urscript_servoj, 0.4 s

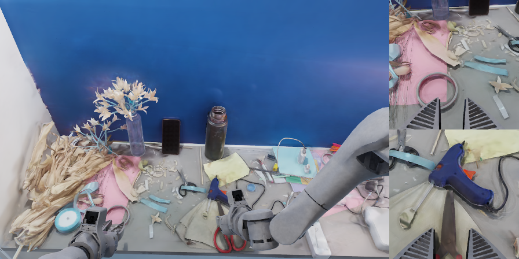R joints 31 -26 -158 -130 126 36 -48, 455 -98 21, 54 11 -83, 20 -98 0, 43. L joints 122 46 -20 -150 -66 44 35, 380 264 93, 70 -7 -71, -11 -99 -1, 32. Camera -35 39 876, 75 -2 -66, 1 -100 3
servoj([0.5449, -0.4540, -2.7521, -2.2725, 2.1961, 0.6335, -0.8293]) # right
rq_move(163) # right
servoj([2.1317, 0.7980, -0.3411, -2.6214, -1.1572, 0.7734, 0.6076]) # left
rq_move(187) # left

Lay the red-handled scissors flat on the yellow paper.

servoj([0.5449, -0.4540, -2.7524, -2.2732, 2.1959, 0.6337, -0.8305]) # right
rq_move(255) # right
